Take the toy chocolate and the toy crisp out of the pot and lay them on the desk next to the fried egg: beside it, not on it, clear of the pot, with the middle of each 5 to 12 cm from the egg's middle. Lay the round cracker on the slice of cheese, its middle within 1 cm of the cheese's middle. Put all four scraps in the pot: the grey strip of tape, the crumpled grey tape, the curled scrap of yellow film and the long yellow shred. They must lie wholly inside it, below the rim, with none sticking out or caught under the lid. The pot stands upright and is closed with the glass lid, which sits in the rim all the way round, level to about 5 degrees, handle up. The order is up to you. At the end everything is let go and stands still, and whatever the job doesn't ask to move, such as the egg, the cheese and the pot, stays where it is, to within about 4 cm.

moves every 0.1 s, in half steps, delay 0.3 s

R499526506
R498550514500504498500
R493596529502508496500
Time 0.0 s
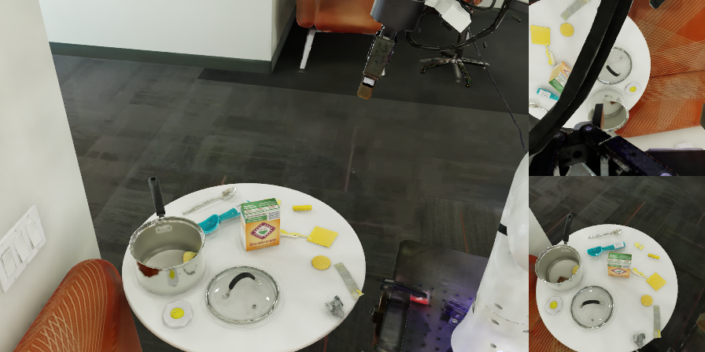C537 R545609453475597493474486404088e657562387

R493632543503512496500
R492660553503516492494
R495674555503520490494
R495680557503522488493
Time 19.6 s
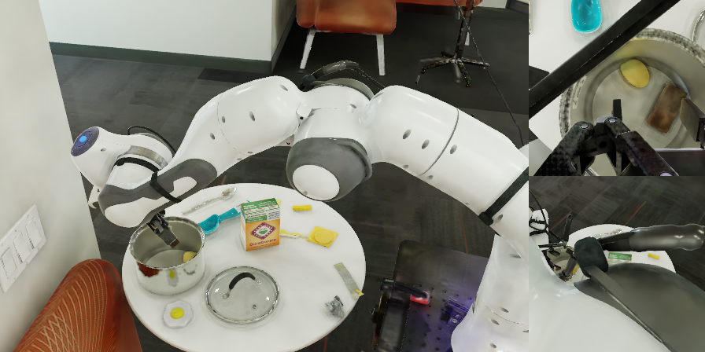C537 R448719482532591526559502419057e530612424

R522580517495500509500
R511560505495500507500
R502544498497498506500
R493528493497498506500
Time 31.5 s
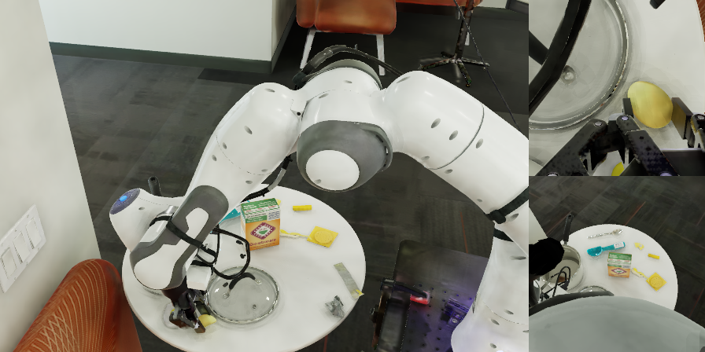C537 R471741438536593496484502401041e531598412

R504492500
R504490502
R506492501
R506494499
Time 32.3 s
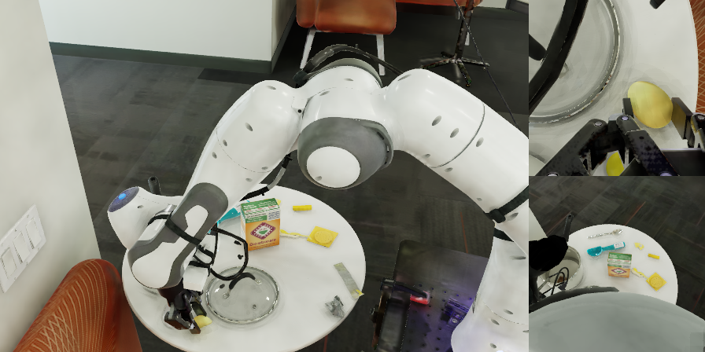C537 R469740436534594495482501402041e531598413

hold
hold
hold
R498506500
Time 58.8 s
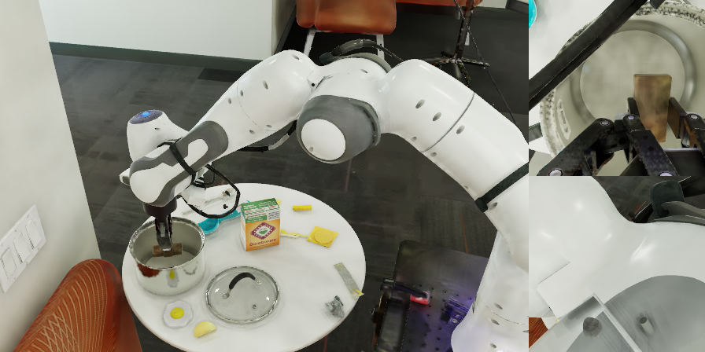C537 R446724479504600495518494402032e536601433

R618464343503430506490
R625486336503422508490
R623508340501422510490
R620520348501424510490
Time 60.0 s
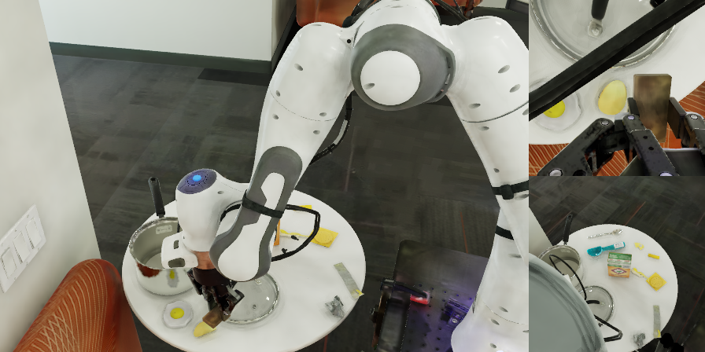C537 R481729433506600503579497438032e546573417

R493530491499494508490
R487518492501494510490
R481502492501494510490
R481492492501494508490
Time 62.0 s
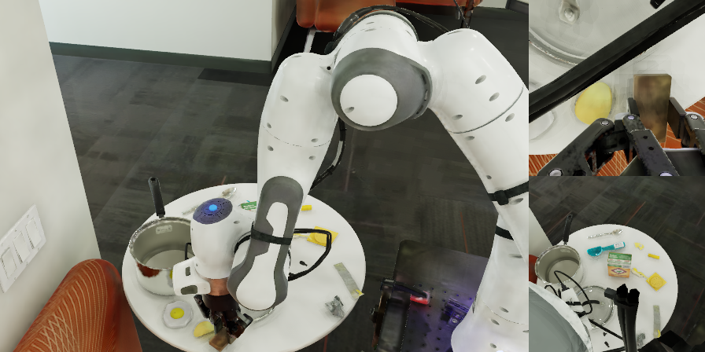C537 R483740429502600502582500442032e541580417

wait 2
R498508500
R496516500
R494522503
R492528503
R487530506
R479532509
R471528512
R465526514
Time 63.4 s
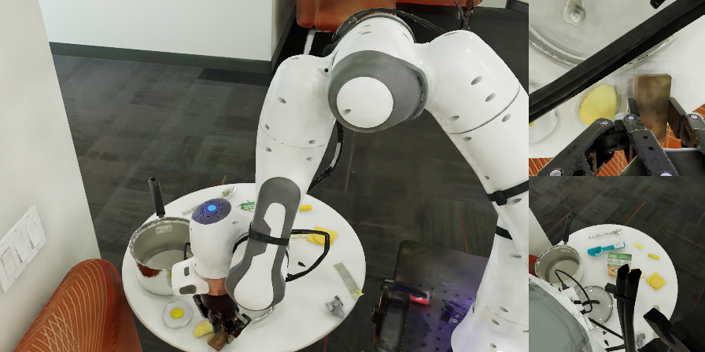C537 R482741430501600502582500442032e540581418

R490520503500500496514
R492520501500500496510
R492520501500500496510
R492520503500500496510
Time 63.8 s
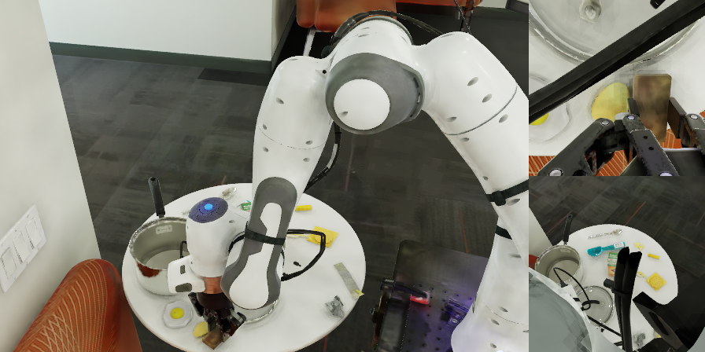C537 R479742431500600502582501442032e540582419

R494518503
R494514503
R496508500
R500506500
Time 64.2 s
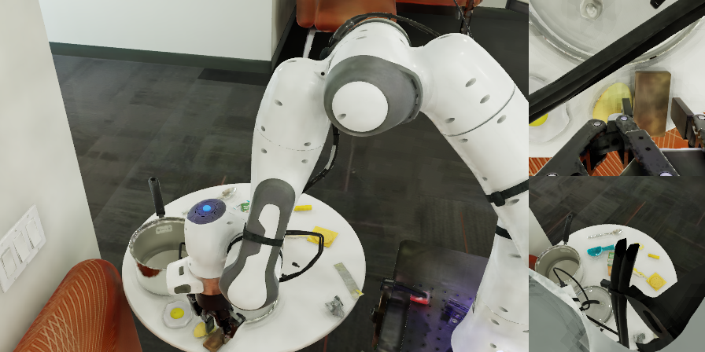C537 R479743431501600502582500442042e539583419

R502506500
R504506500
R504506500
R504506500
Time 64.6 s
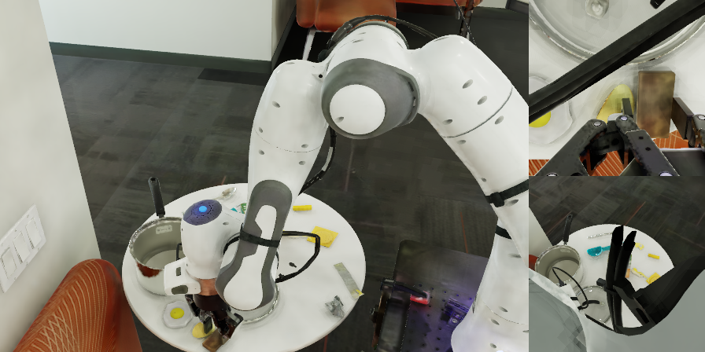C537 R478743432502600502582500442042e539584419

R504506500
R504506500
R504506500
R504506500
R504506500
R504506500
R504506500
R504506500
R504500500
R504492500
R504484500
R504476500
R508454499
R510430501
R545418509500516500500
R581410516500532500500
R626424523500560500500
R654438527500580500500
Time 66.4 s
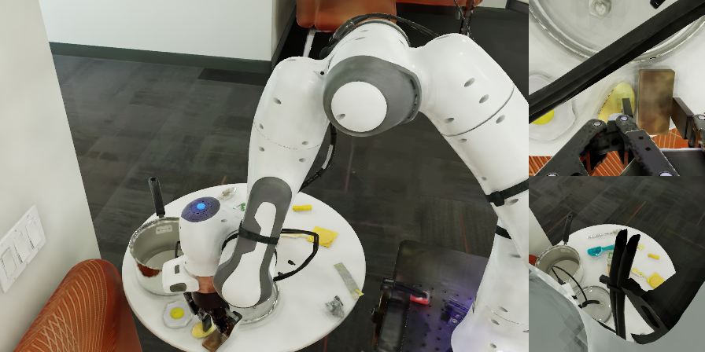C537 R477741432502600502581499442042e540582419

R659454531502594504500
R655466529505600505500
R643470533505602505500
R631472534505604505500
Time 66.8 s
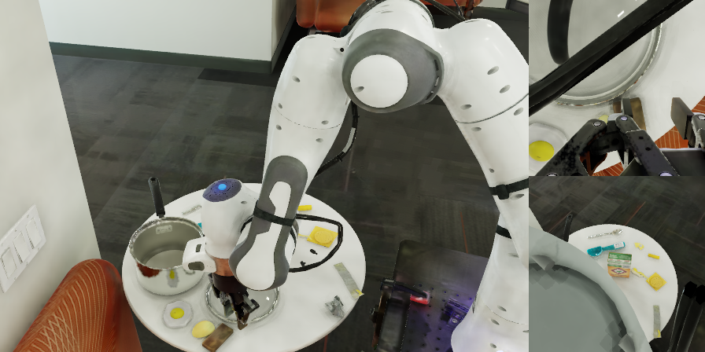C537 R491735436504600500563497422042e546574420

R620472542505604505500
R613472549507604505500
R608472555507604505500
R602472558507604505500
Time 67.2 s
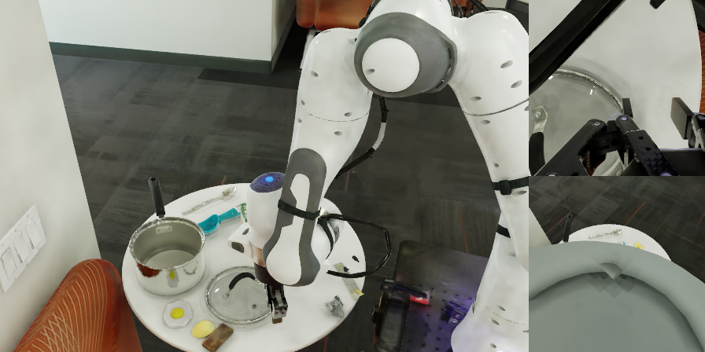C537 R511736441505600498518498402042e551570422

R598474563505604505505
R595474569505604505505
R596476579507604505500
R599476589507602505500
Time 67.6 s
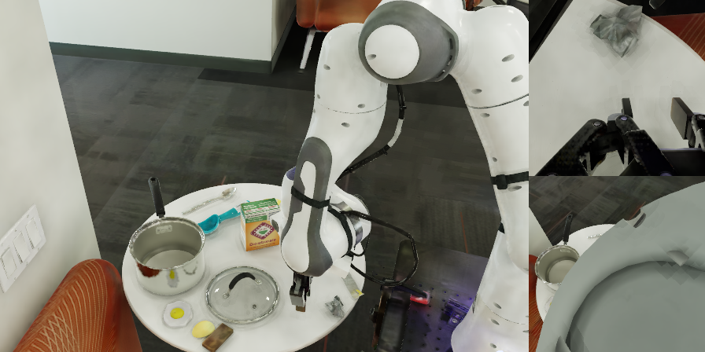C537 R526736451504600498468499405043e555569428

R597476587508592503500
R593478585508584503500
R577480569508564503500
R561484555506548503500
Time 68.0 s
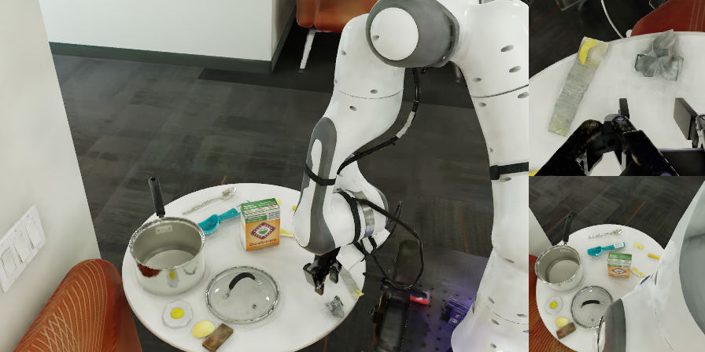C537 R540737463502600497426499433047e561569438

R536496534506530501500
R518506518506520501500
R505506505506512499500
R502504502508510499500
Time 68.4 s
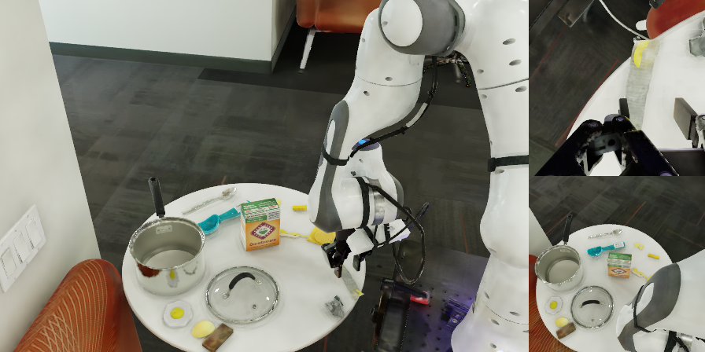C537 R552737474501600497410499457047e568569446

R504498503508508499500
R505494505508508499500
R507490505508508499500
R507490507508508499500
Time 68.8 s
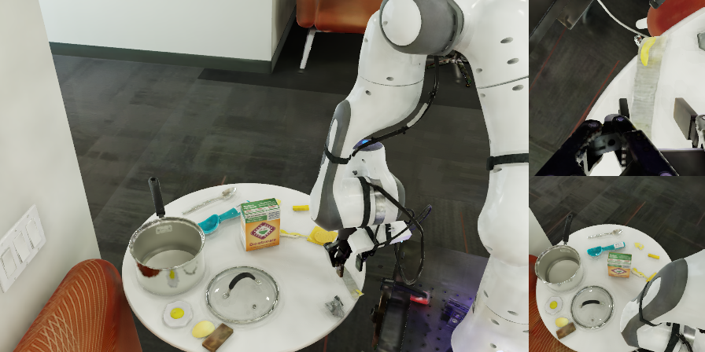C537 R553738475500600496408499460047e569571448

R506490503506506499500
R506492497
R507494495
R505494495
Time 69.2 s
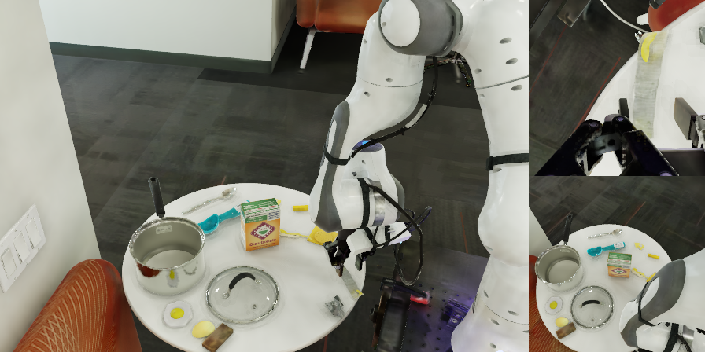C537 R553738476500600498407499463047e569571449

R504494498
R502494500
R500494500
R500494502
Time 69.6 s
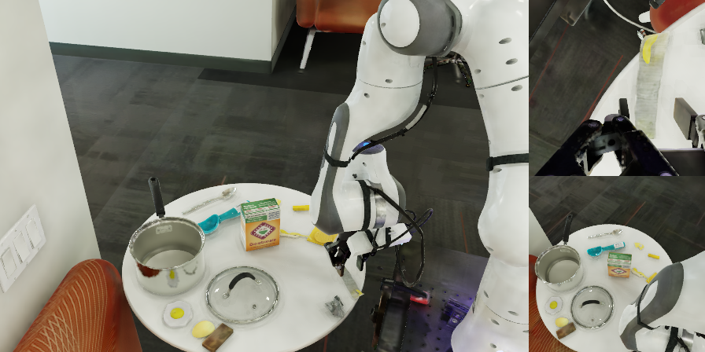C537 R553738475501600500407500464047e569571448

R500494502
R500494500
hold
hold
hold
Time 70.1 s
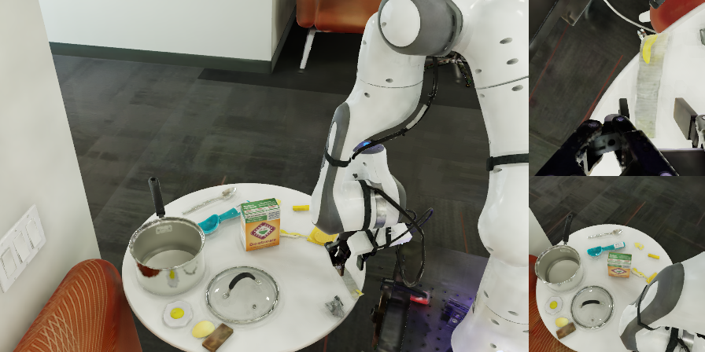C537 R553738475500600500407500464047e569571448

hold
hold
R498508500
R496514500498502500500
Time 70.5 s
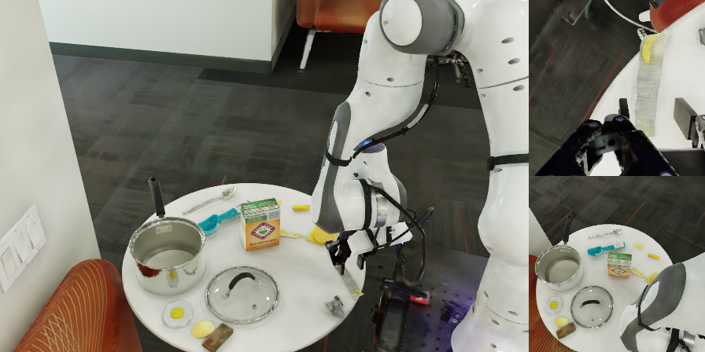C537 R553737475500600500407500464047e569570448

R496514500
R494520503498504500500
R494526503
R492528503500506500500
R492534503
R491538505
R489536507
R489538507
R489538509
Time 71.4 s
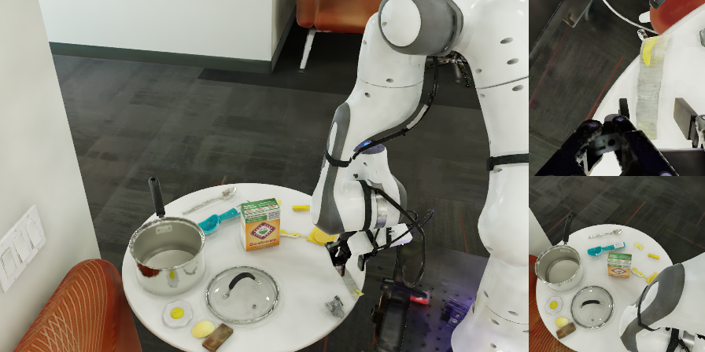C537 R554738475501600500406501465047e569571448

R489538509
R489538509
R491538509
R491538509
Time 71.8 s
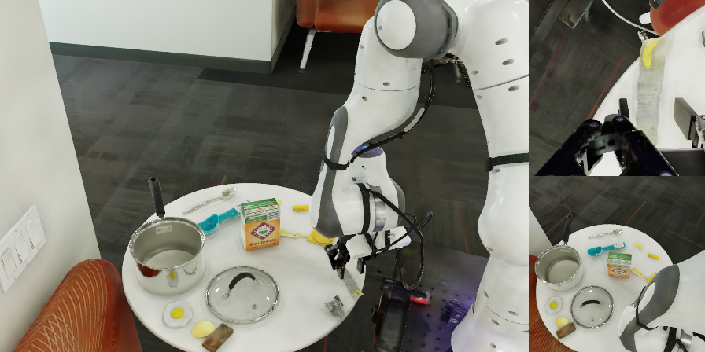C537 R553740475501600499406501466047e568573449

R491538507
R491538507
R491538507
R491536509
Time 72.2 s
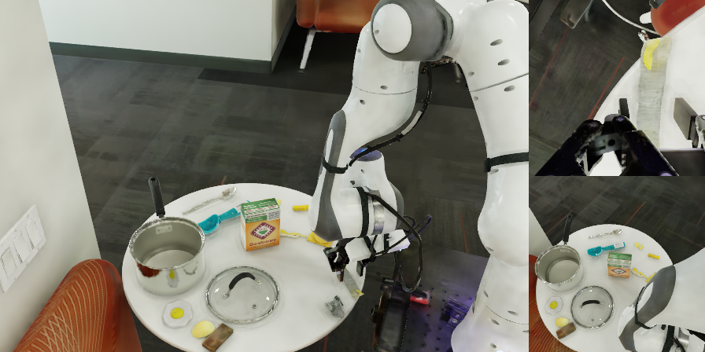C537 R553742475501600499406501466047e567575451

R491536509
R489536509
R489538507
R491538507
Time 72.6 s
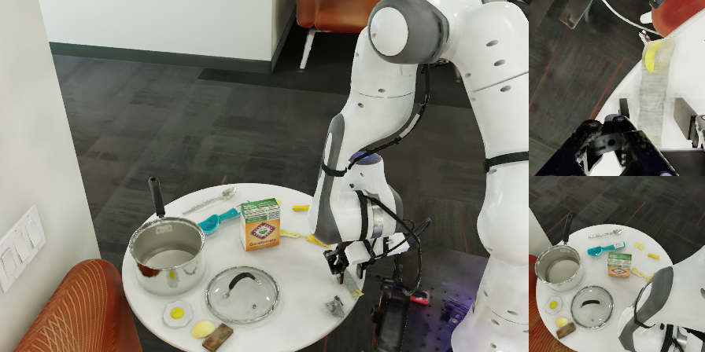C537 R554744475501600499406501466047e566577452

R491540507
R500500500500500500500
hold
hold
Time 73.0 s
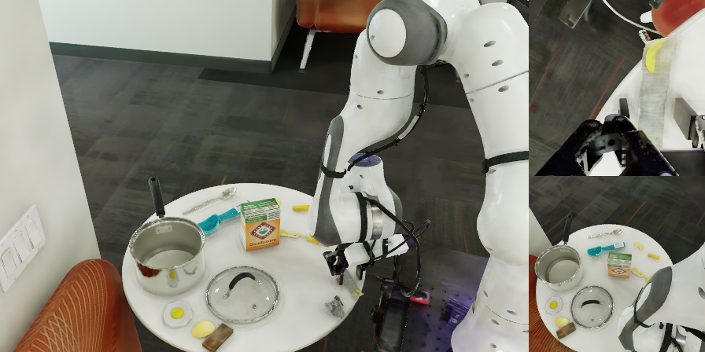C537 R553745475501600500406501467047e566578453

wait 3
R500500500500500500460
R500500500500500500460
R502500500500500500460
R504502500500500500467
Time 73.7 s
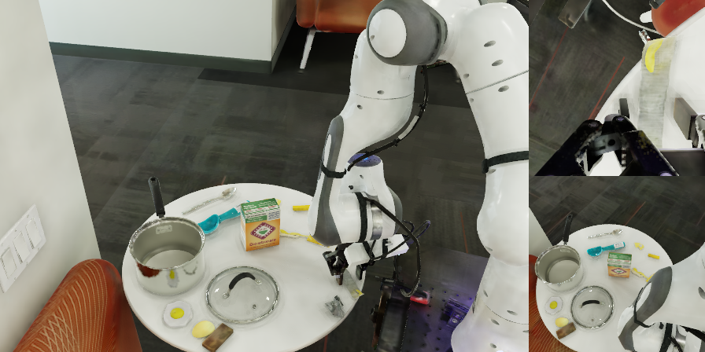C537 R553745475501600500406501466045e566578453

R504504500500500500476
R502504500500500500476
R502504500500500500476
R502504500
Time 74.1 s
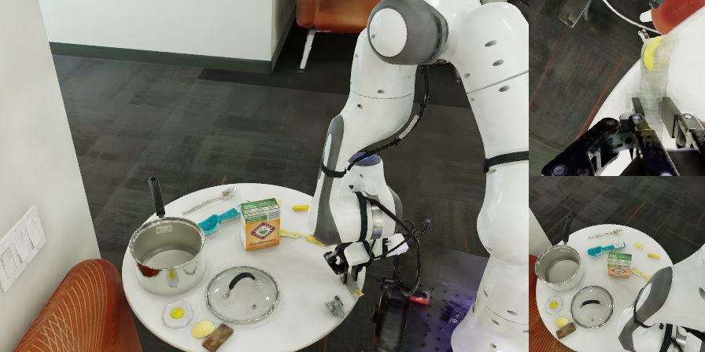C537 R553745475501600500406501466024e566577453

R502504500
R502504500
R502504500
R502504500
R502504500
R502504500
R502504500
R502504500
R502504500
R502504500
R502504500
R502480500
R502454500
R494418499
R477386497
R430372486
R388372473
R348390460
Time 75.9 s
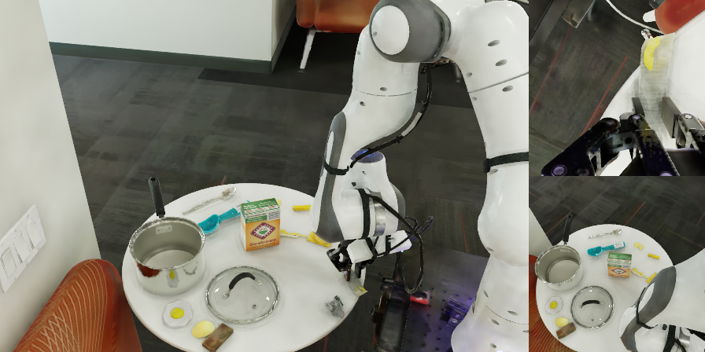C537 R555741476502600500406502467024e566574449

R329412454497496504490
R322432459
R321446473
R321452488498496500490
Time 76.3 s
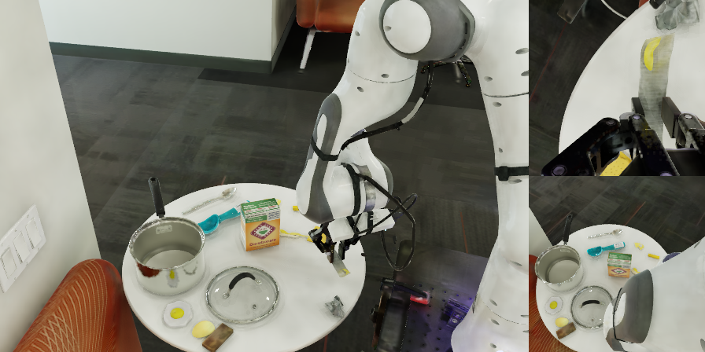C537 R541726474502600501406502466024e564563431

R320454498
R318458508
R315464517500496498490
R314468527
